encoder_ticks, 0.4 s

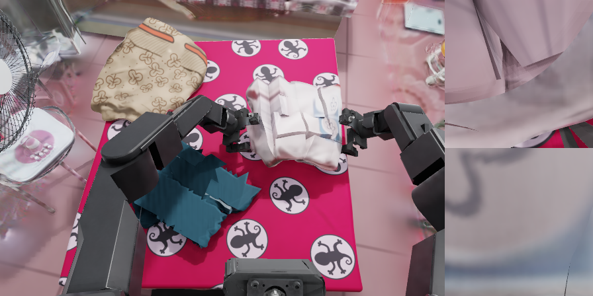R joints -61 33 68 -31 13 64 -37, 553 -293 39, 17 65 -74, 99 -9 14, 94. L joints 63 -8 -81 35 27 -56 1, 540 -27 45, 1 -71 -71, -99 7 -9, 87. Camera 85 44 849, 46 2 -89, 3 -100 -1
1355,2419,2826,1699,2191,2774,1625,94,2769,1960,1123,2450,2360,1409,2056,87

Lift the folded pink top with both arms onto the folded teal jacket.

1344,2416,2820,1683,2189,2774,1620,94,2782,1969,1122,2444,2357,1402,2062,88
